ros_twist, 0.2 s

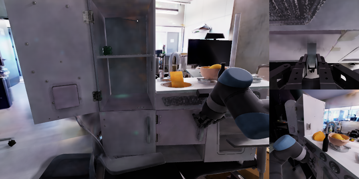R 628 -52 -159, 53 -17 -83, -31 -95 0, 16. Camera 198 399 152, 92 -30 -24, -32 -95 -4

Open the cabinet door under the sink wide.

twist: {linear: {x: 0.000, y: 0.000, z: 0.000}, angular: {x: 0.00, y: 0.00, z: -0.02}}
gripper: {position: 0.013}
